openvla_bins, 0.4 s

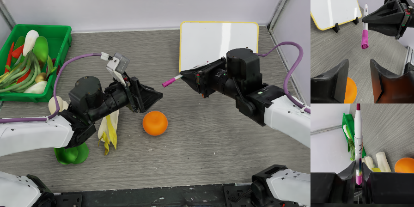R 91 -85 682, -49 -39 78, 24 80 55, 9. L -5 -34 665, 82 -45 35, 53 35 -77, 36. Camera 723, -1 -54 -84

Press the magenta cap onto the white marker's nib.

128 128 128 128 128 128 0 128 128 128 128 128 128 99
